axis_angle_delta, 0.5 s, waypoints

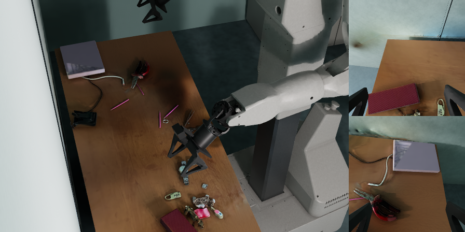R 363 -518 276, 73 -26 -64, -19 -97 18, 89. L 591 269 281, 77 5 -63, -3 -99 -12, 89. Base. Camera 1068 1226 1544, -31 -64 -70, -90 44 0

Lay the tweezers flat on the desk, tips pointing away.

right position: -3.3 -2.6 0.0; rotation: 0.01 -0.09 -1.00 1.3; gripper: 8.9
left position: 0.0 0.0 0.0; rotation: 0.02 -0.94 0.33 0.1
base: 1.8 1.7 1.7
